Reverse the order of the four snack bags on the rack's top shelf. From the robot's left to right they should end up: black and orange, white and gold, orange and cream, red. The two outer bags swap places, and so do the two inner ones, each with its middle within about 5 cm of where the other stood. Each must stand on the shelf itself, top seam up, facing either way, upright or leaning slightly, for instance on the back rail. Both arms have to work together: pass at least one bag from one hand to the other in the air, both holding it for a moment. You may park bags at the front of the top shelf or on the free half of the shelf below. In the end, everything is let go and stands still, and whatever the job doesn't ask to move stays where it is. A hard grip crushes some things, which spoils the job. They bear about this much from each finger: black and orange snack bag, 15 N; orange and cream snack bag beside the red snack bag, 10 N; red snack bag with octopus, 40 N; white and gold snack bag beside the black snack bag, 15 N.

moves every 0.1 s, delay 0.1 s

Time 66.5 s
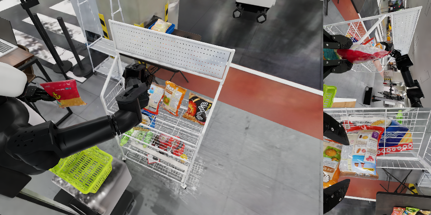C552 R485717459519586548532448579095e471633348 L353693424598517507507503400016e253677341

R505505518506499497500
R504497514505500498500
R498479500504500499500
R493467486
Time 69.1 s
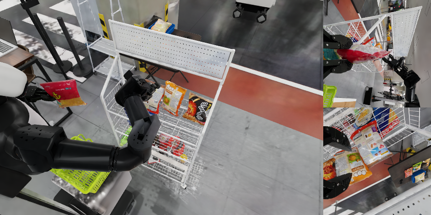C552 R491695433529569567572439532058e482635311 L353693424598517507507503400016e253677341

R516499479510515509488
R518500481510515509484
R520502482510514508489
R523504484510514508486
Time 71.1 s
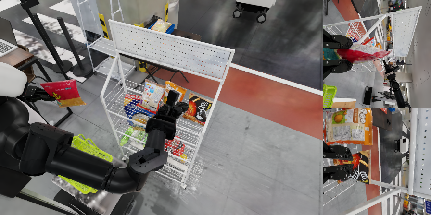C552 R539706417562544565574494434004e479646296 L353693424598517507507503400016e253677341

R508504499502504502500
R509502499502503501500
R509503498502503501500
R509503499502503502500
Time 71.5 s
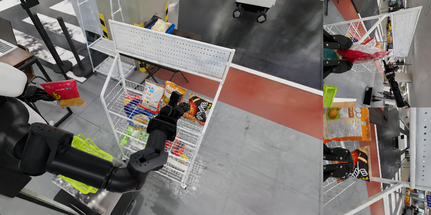C552 R542707416564544563571498430000e479648297 L353693424598517507507503400016e253677341

R506503500502503502500
R504501500
hold
R502500499
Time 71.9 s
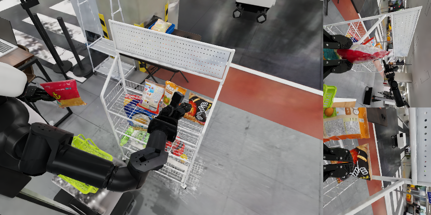C552 R543708416564544563570500429000e479649297 L353693424598517507507503400016e253677341

R502500499
R502500499
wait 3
R508500507
R517500516
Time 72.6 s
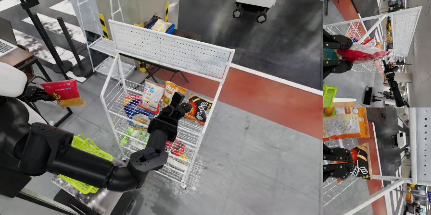C552 R544709416564544562570500428000e479649299 L353693424598517507507503400016e253677341

R524497524
R527495526
R525495523
R525496523
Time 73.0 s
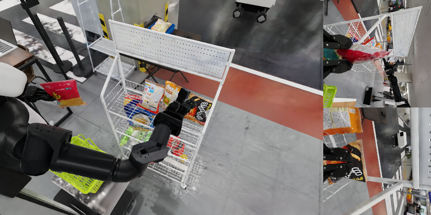C552 R553709425564545562570500428000e478653309 L353693424598517507507503400016e253677341

R527497525
R523497522
R522499520
R523502520
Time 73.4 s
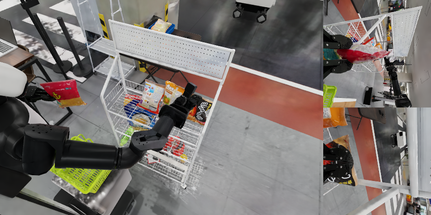C552 R562709434564544563570500428000e476655323 L353693424598517507507503400016e253677341

R516508514
R510511506
R500508492
R491504482
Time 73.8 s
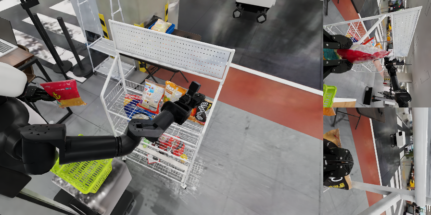C552 R567712438565543563569501428000e472655334 L353693424598517507507503400016e253677341

R483504474
R478504473
R474504473
R473504472e504502455
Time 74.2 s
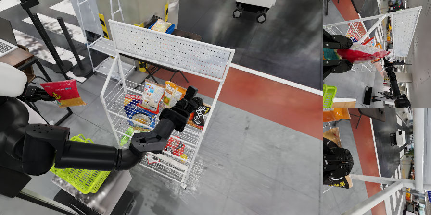C552 R561711427565543562569501427000e476656317 L353693424598517507507503400016e253677341

R481505482e501503471
R481505481
R477504475
R482505480
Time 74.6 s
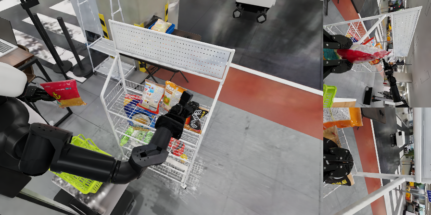C552 R554711418565543562569501427000e477655304 L353693424598517507507503400016e253677341

R481506481
R477505476
R482506480
R483506484
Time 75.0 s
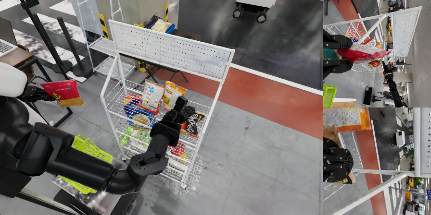C552 R547711411565543563569501428000e478650294 L353693424598517507507503400016e253677341

R482506481
R486501485495495499500
R491496493490490498500
R496490498488487498500
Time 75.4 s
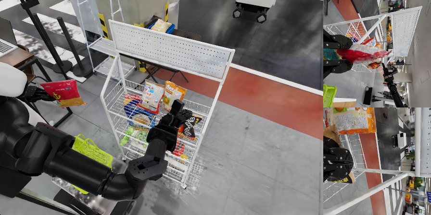C552 R543711406563545563572497431000e478646289 L353693424598517507507503400016e253677341

R497484499488486497500
R499482499489486496514
R499483500489486496507
R499490499488486497509
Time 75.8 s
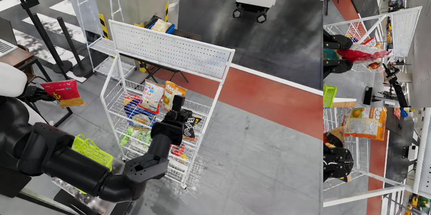C552 R541707405552555566584483448004e479639288 L353693424598517507507503400016e253677341

R500493499488487497505
R501495498489487496511
R498496499489486497509
R498498498488486497514
